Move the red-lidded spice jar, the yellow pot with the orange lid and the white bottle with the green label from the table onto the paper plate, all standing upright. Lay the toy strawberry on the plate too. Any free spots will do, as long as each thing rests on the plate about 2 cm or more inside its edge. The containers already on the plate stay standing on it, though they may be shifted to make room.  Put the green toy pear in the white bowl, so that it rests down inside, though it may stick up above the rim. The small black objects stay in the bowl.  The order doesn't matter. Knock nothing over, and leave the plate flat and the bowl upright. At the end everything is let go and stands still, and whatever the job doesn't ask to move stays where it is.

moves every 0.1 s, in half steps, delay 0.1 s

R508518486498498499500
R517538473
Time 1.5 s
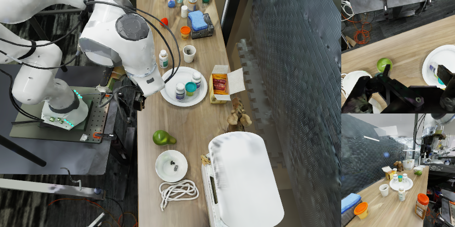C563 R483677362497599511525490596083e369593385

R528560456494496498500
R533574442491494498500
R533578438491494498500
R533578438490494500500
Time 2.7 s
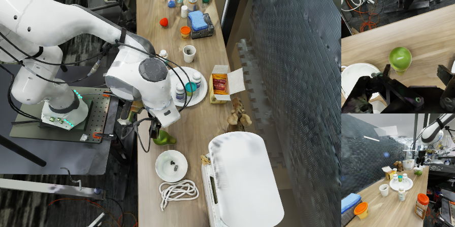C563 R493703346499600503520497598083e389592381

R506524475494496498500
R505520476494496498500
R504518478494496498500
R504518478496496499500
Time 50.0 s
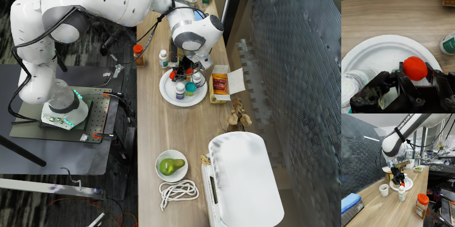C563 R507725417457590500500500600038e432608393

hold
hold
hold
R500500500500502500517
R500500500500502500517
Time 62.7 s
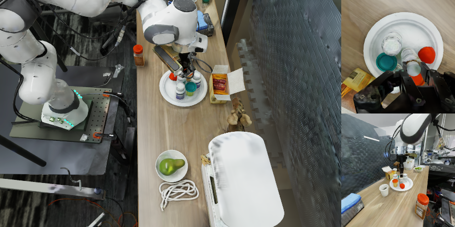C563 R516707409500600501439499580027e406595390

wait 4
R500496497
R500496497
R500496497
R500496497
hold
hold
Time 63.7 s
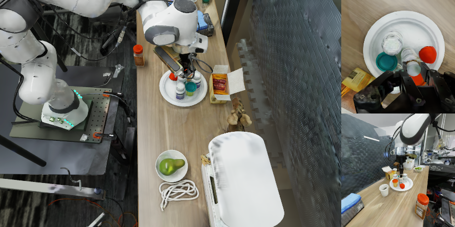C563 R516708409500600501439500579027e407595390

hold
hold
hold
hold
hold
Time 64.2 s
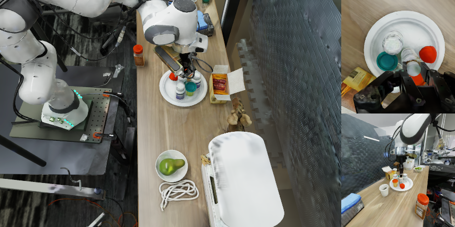C563 R516708409501600500439500579027e407595390

hold
R498502499499500502521
R498502499499500502521
R497502500499500502521
R497502500499500502514
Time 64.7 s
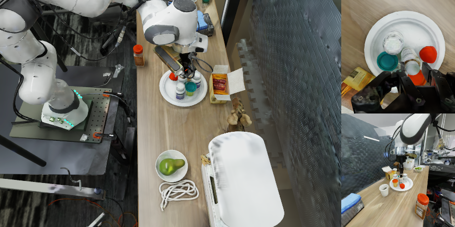C563 R516707408501600500439500579038e406595390

R493484502499500502506
R490468507
R469448522
R448436536500502500500
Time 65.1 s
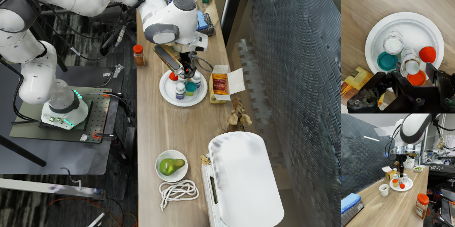C563 R516706408500600500439500579048e405595390

R428444551500504500519
R413458558500504500519
R409474557502506501517
R405488554502506501508
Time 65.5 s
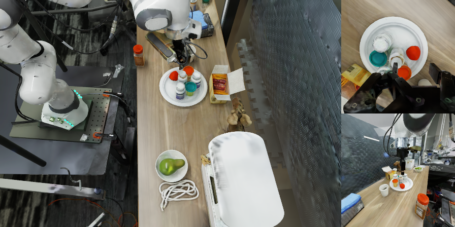C563 R508697415501600499439501579063e397593390

R405496554503506500500
R405500554504506501500
R404502556504508501500
R405502559504508501500
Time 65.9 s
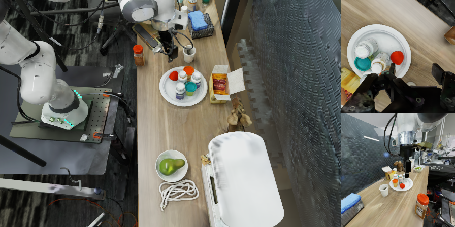C563 R497695423501600497439503580067e387592389

R406504557504508501500
R405504559506506502500
R406506557506506502500
R412506552506506502500
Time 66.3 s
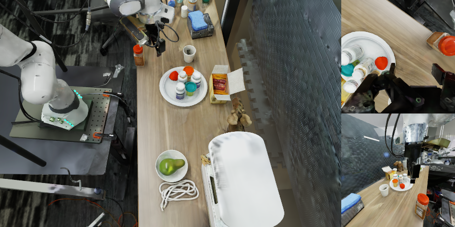C563 R485695431501600497441503580067e378592389

R432506539504506501500
R441510533504506501500
R449512529506506502500
R454514528506506502500
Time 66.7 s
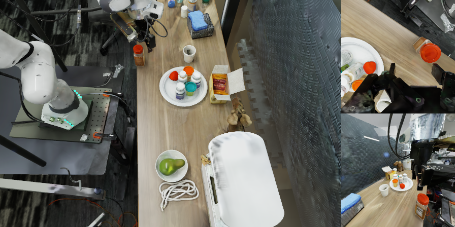C563 R476696436501600497441503581067e372593388

R460514528506506502500
R464514526507506500500
R469512525507506500500
R472510524507504500500
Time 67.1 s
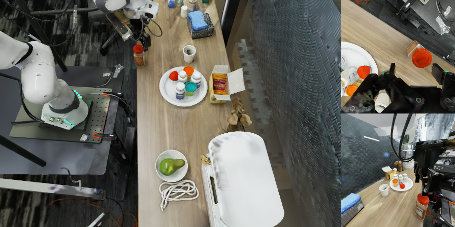C563 R471698438500600497442503581067e370593388

R475510524506504499500
R477510525506504499500
R478510523507504498500
R483508520508504499500
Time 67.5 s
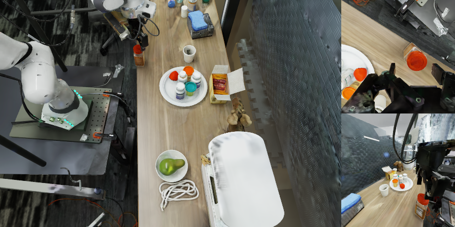C563 R469698440500600496442503582067e369593387

R488506516508504499500
R492504514508504499500
R494504515507504498500
R494506515507504498500
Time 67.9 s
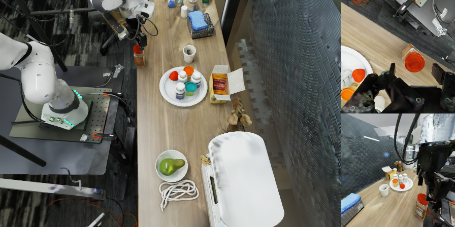C563 R468699440500600497442502582067e368594387

R493504512506504499500
R494504508
R498500503
hold
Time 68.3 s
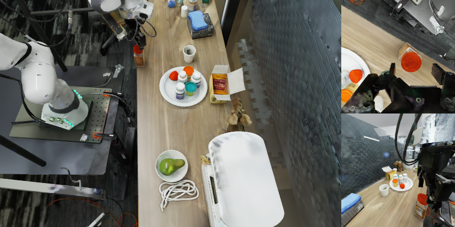C563 R467699442500600500444500583067e367594387

hold
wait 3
R502520501
R502540501
R502552501
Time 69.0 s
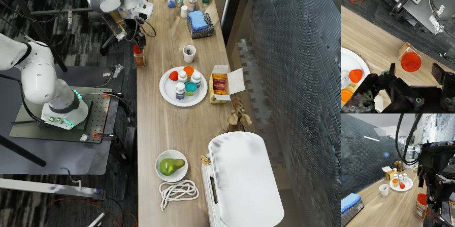C563 R467700442501600500444501583067e367594387

R502558501
R503544502
R505528504
R505514504
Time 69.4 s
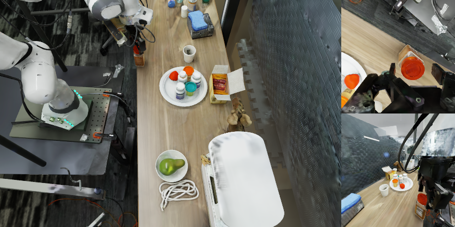C563 R466707442501600500444501583067e369593388

R505506504
R505504504499500502460
R505504504499500502460
R506504502500500500460
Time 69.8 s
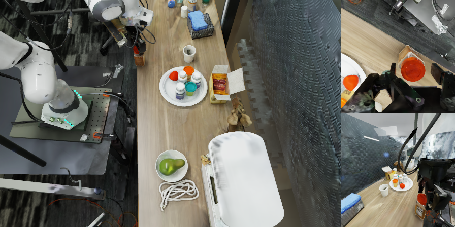C563 R466707442501600500444501583060e370593388

R506502502500500500460
R504500501500500500460
R503500500499500502460
R504480498499500502460
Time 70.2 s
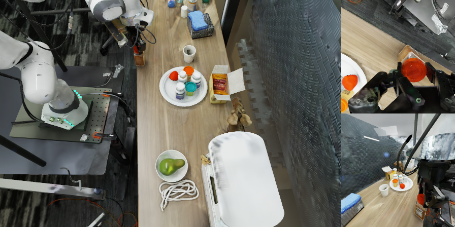C563 R467708442501600500444500583044e371593388

R504460498500500500460
R508424489
R511394478
R527372453499512502490
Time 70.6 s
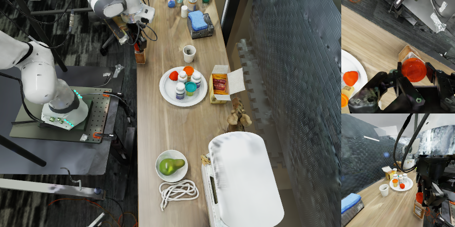C563 R468704443501600501444500583044e371593388

R541362434497522500490
R552386419497530500490
R556416414496534499490
R553442418494534501490
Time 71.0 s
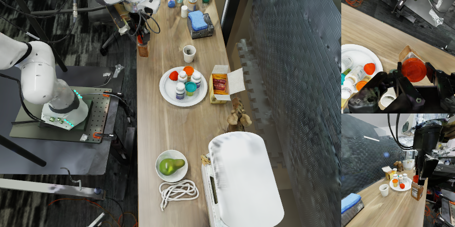C563 R474688438501600502452499588044e367594387

R553462418495536504490
R556474420495536504490
R557480423495534504490
R560486422495534504490
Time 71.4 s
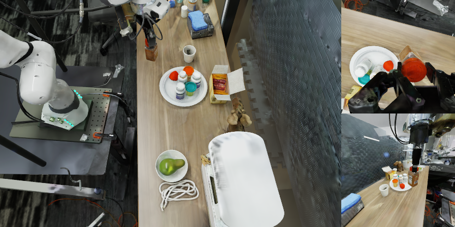C563 R484681426502600502472498596044e370593388

R561488421495536504490
R560490425495534504490
R543490442495524504490
R537490450495518504490
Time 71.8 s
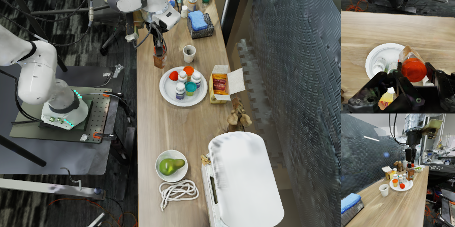C563 R494681416502600502489498599044e376592389

R530490455495516504490
R528488456495514504490
R524488458495514504490
R520488460495512504490
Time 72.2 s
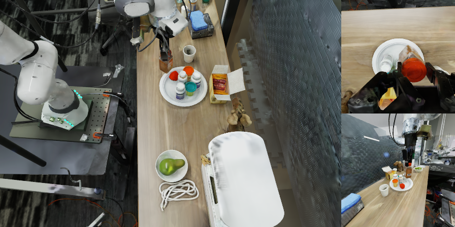C563 R499681412502600502497498600044e381592389

R513490465495510504490
R511490468495508504490
R507488470495506504490
R507488470495506504490
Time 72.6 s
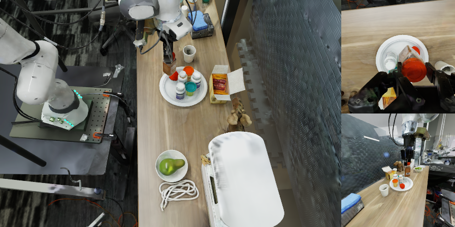C563 R503681408501600502503498600044e384592389

R505488469495506504490
R503488472495504504490
R498488476493502502490
R495488479493500502490
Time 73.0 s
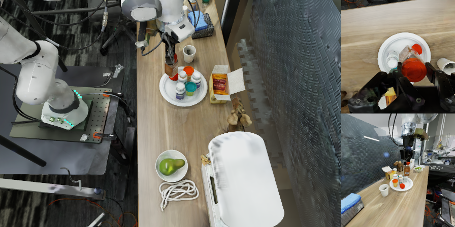C563 R504681407501600502506498600044e386592389

R493488482495500504490
R492488484495500504490
R492488484495500504490
R493490485
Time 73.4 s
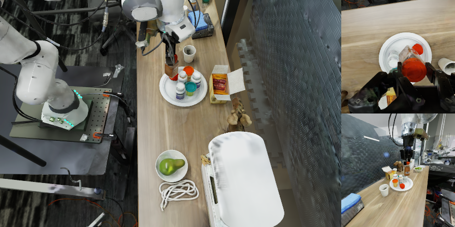C563 R504681406501600501506499600044e386592389

R494494491
R496496495
R496498499
hold
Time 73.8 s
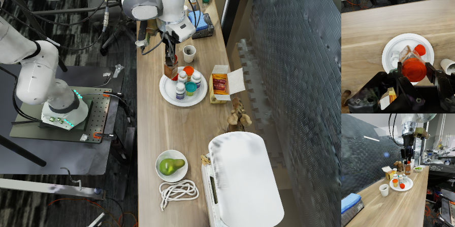C563 R504680404500600500506500600044e386592389

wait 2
R494522501
R492542501
R492572501
R498592503
R502582504
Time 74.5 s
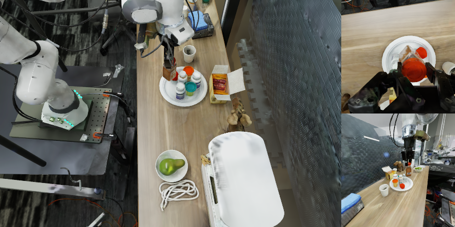C563 R502684404498600500506501600044e387592389

R505578504
R506568505
R506562505
R506556505
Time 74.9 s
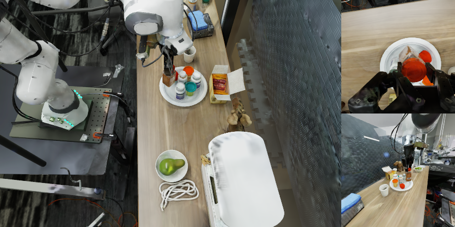C563 R502695403498600500506501600044e390592389

R506550505
R506542505
R505536506
R505528506
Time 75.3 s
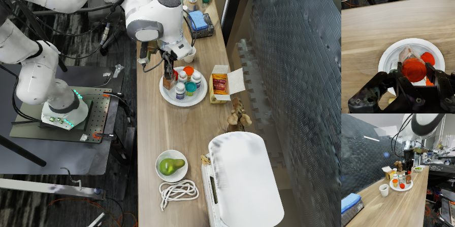C563 R502700403498600500506501600044e392592389

R505528506
R505528506
R505530506
R505528506
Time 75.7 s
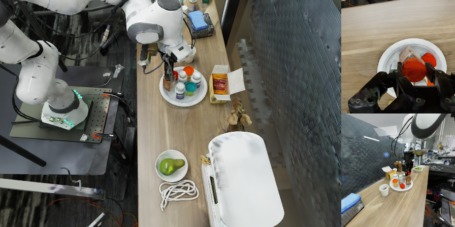C563 R502703403498600500506500600044e393593389

R505522506
R504518505
R504514505
R502514507
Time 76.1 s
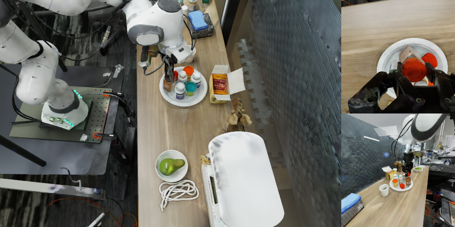C563 R503705403498600500506500600044e394593389

R501512506
R499508504
R499504502
hold
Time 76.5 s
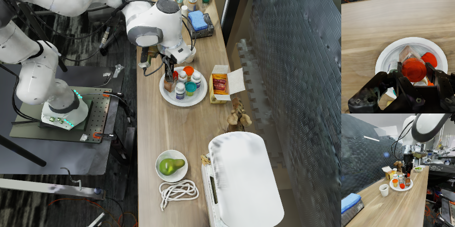C563 R503706404500600500506500600044e394593389

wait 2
R498502499
R498504499
R498504499500500500521
R498504499500500500521
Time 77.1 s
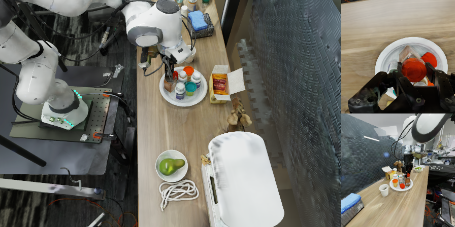C563 R503706404500600500506500600044e394593389

R498504499500500500521
R500502500500500500514
R503498500500500500506
R504498501
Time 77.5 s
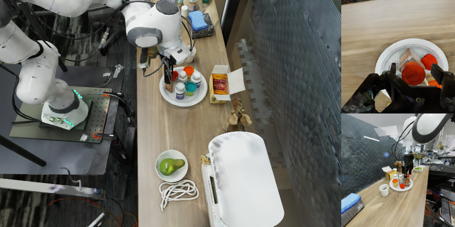C563 R502707404500600500506500600065e394593389

R504498501
R504498501
R504498501
R503498500
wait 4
R501484498
R500470500
R498446499500500500519
R493426500499500502519
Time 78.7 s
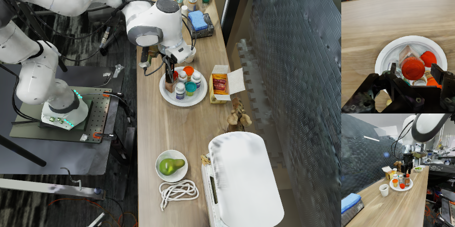C563 R504705404501600500506500600066e394593389

R487408498500500503517
R484400498500500503508
R481408499
R481422499
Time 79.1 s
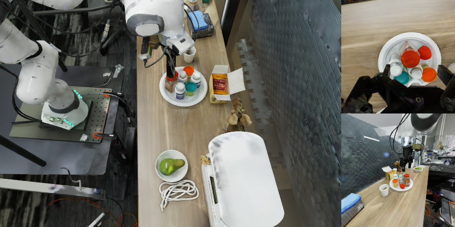C563 R505693404502600499506501600084e390592389

R481452499
R483474500
R483490500
R483496500
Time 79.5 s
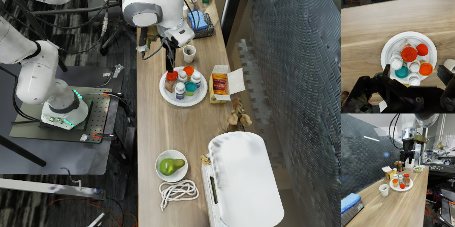C563 R505686404502600499506501600084e387592389

R483496500
R484496501
R487496501
R492494501
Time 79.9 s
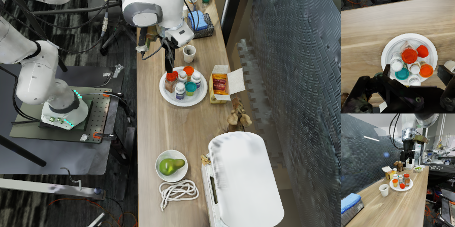C563 R504686404501600499506501600084e387592389

R493494502
R495496504
R498498503
hold
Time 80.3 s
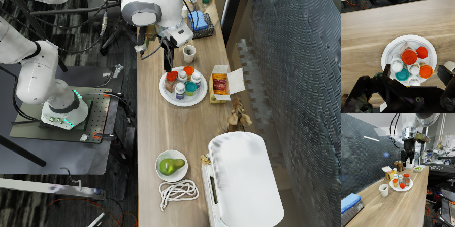C563 R503685404500600499506501600084e386592389

hold
hold
hold
hold
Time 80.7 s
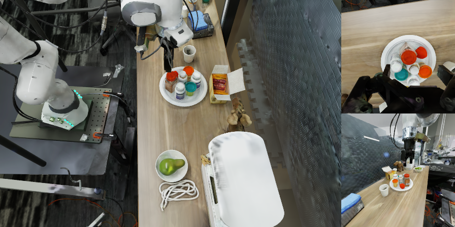C563 R503685404500600500506500600084e386592389

hold
hold
hold
hold
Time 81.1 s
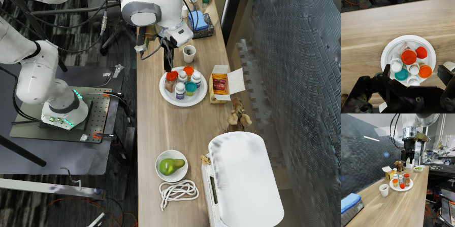C563 R503685404500600500506500600084e386592389

hold
hold
hold
hold
